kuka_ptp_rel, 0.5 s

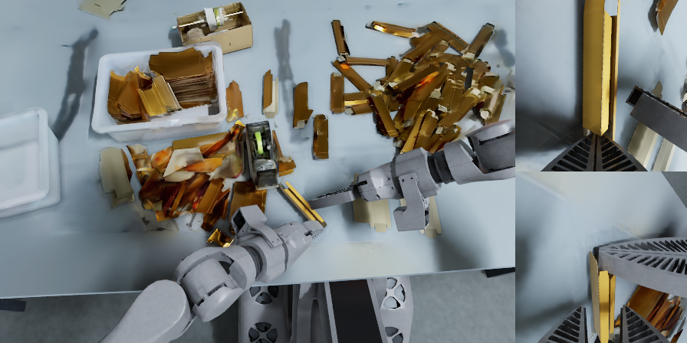R joints -12 -44 -96 -91 -67 43 -5, 458 78 51, -1 72 -69, -50 59 63, 31. L joints 103 67 15 -128 -143 10 32, 407 80 22, 43 -60 -68, 46 -50 74, 0. Camera 204 199 748, 42 2 -91, 3 -100 -1

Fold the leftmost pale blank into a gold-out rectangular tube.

R: PTP_REL {A1 2.36, A2 0.38, A3 -0.04, A4 -16.09, A5 9.64, A6 -7.69, A7 31.84}
R: GRIP(32.9)
L: PTP_REL {A1 0.76, A2 -2.23, A3 1.00, A4 -1.36, A5 2.27, A6 -4.14, A7 1.39}
